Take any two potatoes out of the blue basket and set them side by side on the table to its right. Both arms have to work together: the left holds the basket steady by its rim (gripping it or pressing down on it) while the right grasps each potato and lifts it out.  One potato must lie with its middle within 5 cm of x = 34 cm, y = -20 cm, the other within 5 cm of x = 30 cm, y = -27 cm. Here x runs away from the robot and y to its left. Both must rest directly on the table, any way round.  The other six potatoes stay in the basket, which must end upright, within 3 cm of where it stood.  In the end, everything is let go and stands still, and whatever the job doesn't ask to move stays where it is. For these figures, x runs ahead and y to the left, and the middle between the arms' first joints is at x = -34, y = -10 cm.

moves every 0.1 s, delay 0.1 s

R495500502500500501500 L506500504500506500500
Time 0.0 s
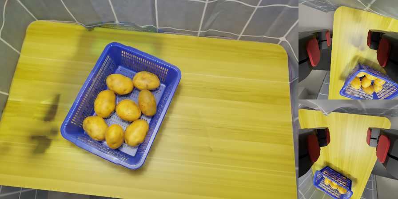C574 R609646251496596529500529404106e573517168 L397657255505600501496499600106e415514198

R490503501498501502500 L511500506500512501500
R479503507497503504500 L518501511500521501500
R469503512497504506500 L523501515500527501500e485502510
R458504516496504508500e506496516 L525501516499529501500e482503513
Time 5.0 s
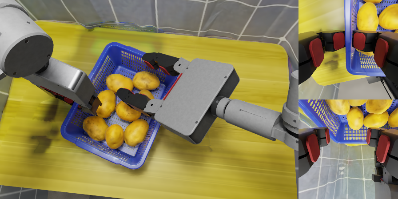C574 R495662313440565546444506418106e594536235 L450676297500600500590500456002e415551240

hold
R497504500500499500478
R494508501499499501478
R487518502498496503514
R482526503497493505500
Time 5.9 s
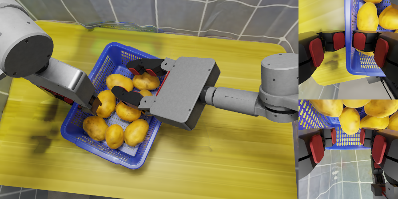C574 R485676316429561534455496411082e591553246 L450676297500600500590500456002e415551240

R492514500
R495510500500499500509
R496508501
R496507501
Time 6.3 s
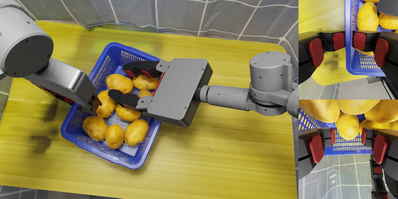C574 R482681316427561531458494410081e589560248 L450676297500600500590500456002e415551240

R497506501499500500508
R497506501
R496506500500500500508
R496506501
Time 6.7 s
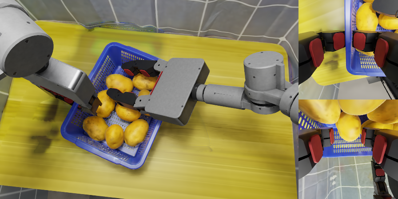C574 R481683318427561531457494410082e587562249 L450676297500600500590500456002e415551240

R497506499500500500506
R498505500
R498503499500500500460
R499501499500500500460
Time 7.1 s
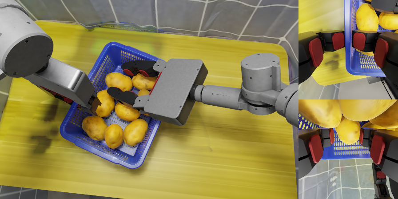C574 R480685318427561531457494410076e587564249 L450676298500600500590500456002e415551240

R500500499500500500460
R500500500500500500465
R500500500500500500471
R500500500500500500471
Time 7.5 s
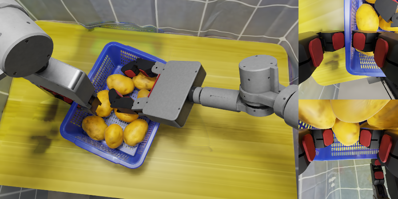C574 R479686317426561531457494410040e587564249 L450676298500600500590500456002e415551240

R500500500500500500471
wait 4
R500495500
R500491500
R500484501
R500479501
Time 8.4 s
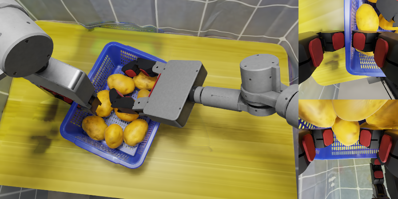C574 R480684317427561531457494410040e586562248 L450676298500600500590500456002e415551240

R501466502
R502456502
R509452507498504499490
R515453511495509498490
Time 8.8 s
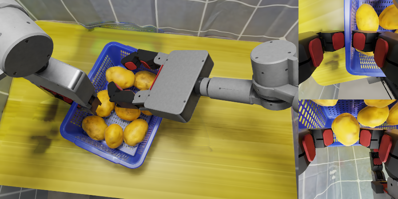C574 R481669318427561531456493410040e585551243 L450676298500600500590500456002e415551240

R530465522492516496490
R544477533490521495490
R551489537489523495490e479490481
R551496537488525495490e478501488
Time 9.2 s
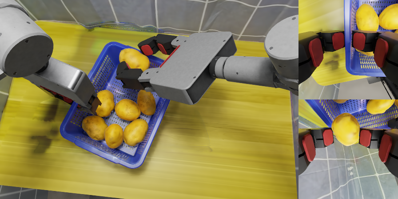C574 R494657328439569539435485426040e576540232 L450676298500600500590500456002e415551240

R549505536488525494490
R548510535487525494490
R543525530488524495490
R540540526488522495490
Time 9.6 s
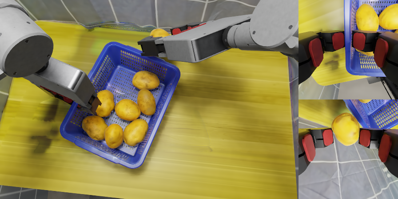C574 R514658344460580545412480458040e568547231 L450676298500600500590500456002e415551240

R527550517490518496490
R518555510492514496490
R508544503496507498490
R503532499
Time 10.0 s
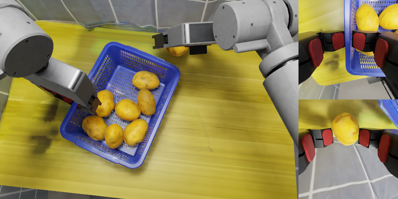C574 R525678351475588541403481483041e565566240 L450676298500600500590500456002e415551240

R500518501
R500512501
R500508500
R500506500
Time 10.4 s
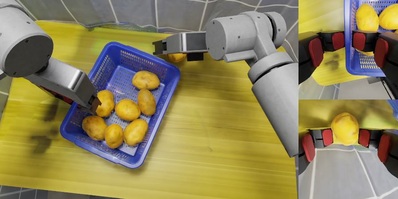C574 R526686350476588541403481484041e565570241 L450676298500600500590500456002e415551240

R500503500500500500540
R500501500499500500540
R499500500500500500540
R500500500500500500532
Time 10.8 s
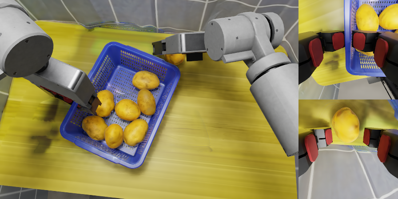C574 R525686351475588541403481483076e565571241 L450676298500600500590500456002e415551240

R501501500500501500540
R500501500500501500512
hold
hold
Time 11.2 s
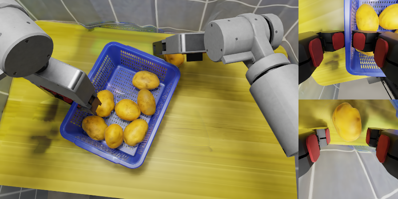C574 R525687351476588541403481484106e565571241 L450676298500600500590500456002e415551240

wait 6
R501492498
R502484496
R501464493500497500500
R499449488500495500500
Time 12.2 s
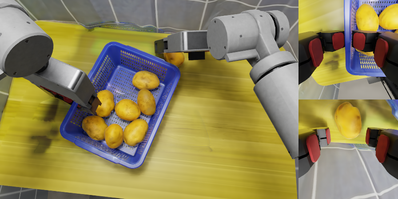C574 R526682350476588541403481484106e565567239 L450676298500600500590500456002e415551240

R492445482502488500500
R487448478503482500500
R478462464503477499500
R471474454503473499500
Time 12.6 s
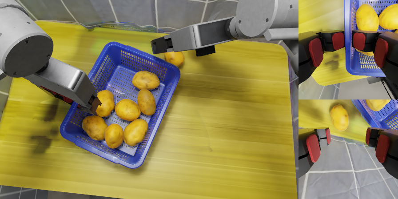C574 R522661341469587538408483464106e567551233 L450676298500600500590500456002e415551240

R467486449503471499500
R469492450504471499500
R469497449504471499500
R467499449503471500500
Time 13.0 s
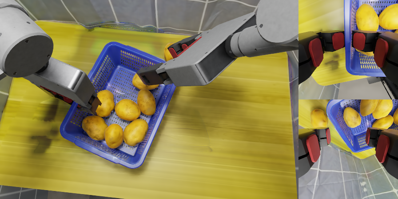C574 R510656320457586526431488428106e568541227 L450676298500600500590500456002e415551240

R465504447503472499500
R465507445503474499500
R470516459502480499500e498501501
R476524476502486500500e498509509
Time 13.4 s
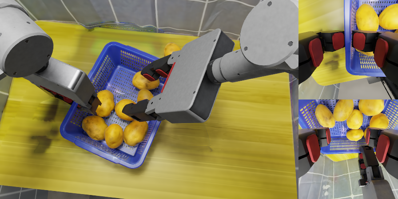C574 R495659298451586512463492407106e567538224 L450676298500600500590500456002e415551240

R485524490501493500500
R493521500
R497512501
R499503500
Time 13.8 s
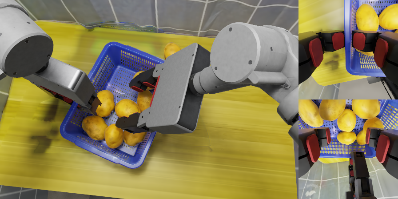C574 R490667294450586508472493404106e566542227 L450676298500600500590500456002e415551240

hold
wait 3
R499504501500499500482
R498509502500499500482
R496519504500499500509
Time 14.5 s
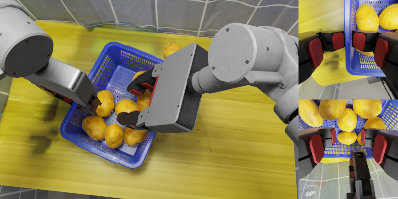C574 R489668295450586508472493404083e566544228 L450676298500600500590500456002e415551240

R495526505501498499500
R495525505501497499500
R495521504500498500507
R496516503
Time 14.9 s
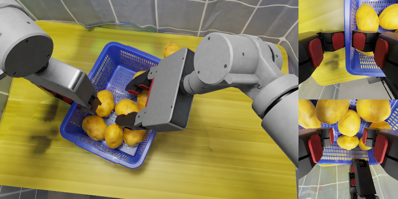C574 R487677297450586507475494403082e564550232 L450676298500600500590500456002e415551240

R497512501500499500509
R497508501
R498507501
R498507501
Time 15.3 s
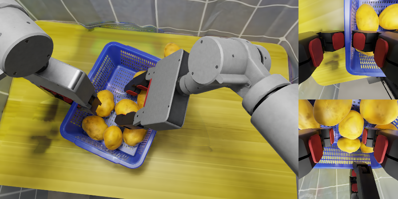C574 R486682298450586507476494403088e564554234 L450676298500600500590500456002e415551240

R498507501
R498506500500500500509
R498506501
R498506502
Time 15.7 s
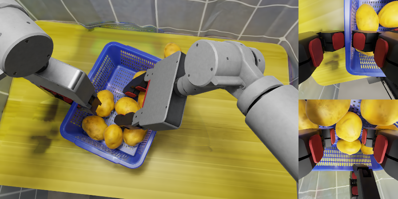C574 R485684298450586507476494403085e563556235 L450676298500600500590500456002e415551240

R499506500
R499505500
R499504501500500499506
R499502501500500500460
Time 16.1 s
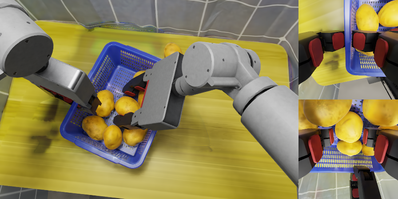C574 R484686299450586507476494403089e563557235 L450676298500600500590500456002e415551240

R500501500500500500460
R501501500500500500460
R501501500500500500460
R501500500501500500460
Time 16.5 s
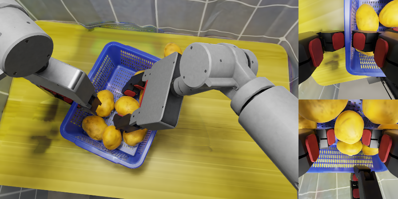C574 R484686299450586507475493403057e562558235 L450676298500600500590500456002e415551240

R501500500501499499460
hold
hold
hold
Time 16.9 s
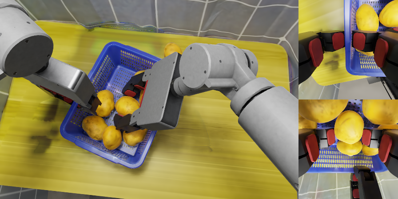C574 R484686299450586507475494403057e562558235 L450676298500600500590500456002e415551240

hold
R500496500
R500491500
R500484500
R499479501
R501467502500501500460
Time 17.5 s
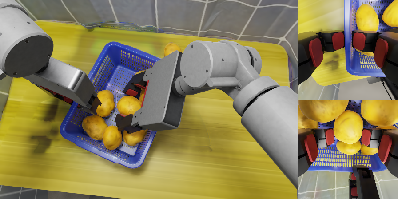C574 R485683298451587507477495403054e562555234 L450676298500600500590500456002e415551240

R503456502500501501460
R509454507500503500460
R514457510499505499490
R531468521499508498490
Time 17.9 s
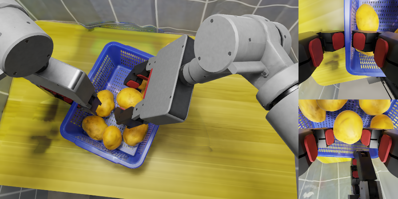C574 R487666300451587508474494404054e565548231 L450676298500600500590500456002e415551240

R547477531499511497490
R556487537498515496490
R557493536498516496490
R557498536498517496490
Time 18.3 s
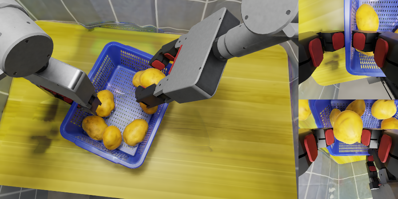C574 R506658313457589514457494410054e570546232 L450676298500600500590500456002e415551240

R558502537498517496490e509512512
R557507537498517496490e508518515
R555511535498517497490
R548524530498515497490
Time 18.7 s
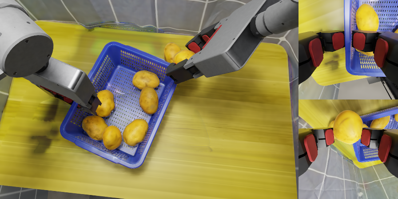C574 R531660329466592521437495423054e575550238 L450676298500600500590500456002e415551240

R540535525498512497490
R527545517498510498490
R517550511499508498490
R508540505499504499490
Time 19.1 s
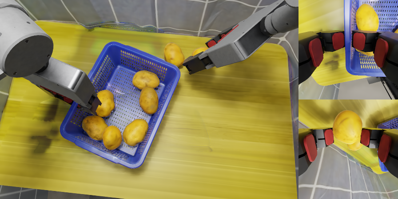C574 R546675338473593524424495435053e579560244 L450676298500600500590500456002e415551240

R501528501
R499518501e494510500
R499512501e493507499
R498507500
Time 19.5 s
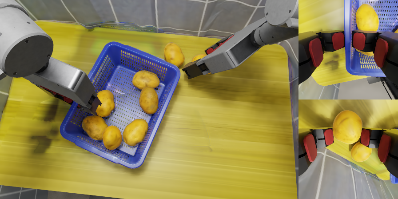C574 R548687338475594523423495437053e578567246 L450676298500600500590500456002e415551240

R498504500
R499502500501501500540
R499500500501501500540
R498498501500500500540
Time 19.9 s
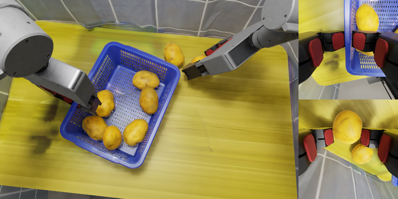C574 R548689338475594524422495437070e577567246 L450676298500600500590500456002e415551240

R498499501500500500521
R498499500500500500534
R500499500500500500507
hold
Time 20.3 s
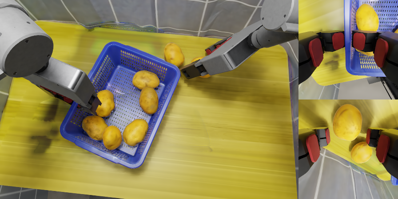C574 R547689339474594524423495437106e577567246 L450676298500600500590500456002e415551240

hold
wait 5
R501493499 L500500500500500500540
R501486499 L500500500500500500540
R503469495 L499497500500500500540
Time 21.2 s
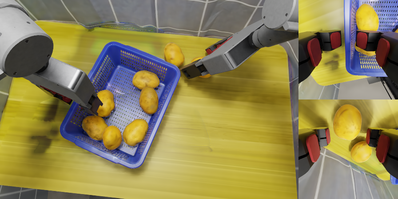C574 R547687338475594524423495437106e577565245 L450676298500600500590500456033e415551240

R504455491 L499494500500500500540
R502449488 L499485501500500500540
R501451485 L499477500500500500528
R500465487 L497469501500500500514
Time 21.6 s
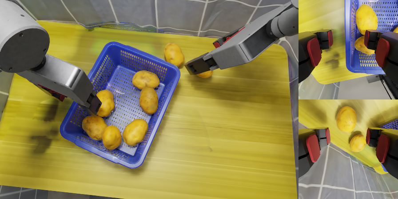C574 R549669335475594525422496437106e577555240 L449673298500600500590500456099e415550240

R499478492 L494465502
R500491496 L492468504
R500497499 L491472504
L492481503
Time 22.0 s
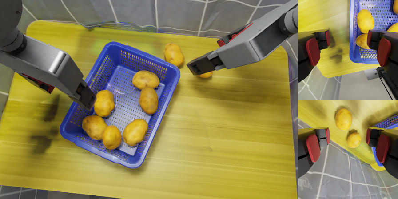C574 R549661331475594525422496437106e576548237 L447659299501600500590499456106e415547238

L493488503
L496495501e495501502
L498498500e495501501
hold
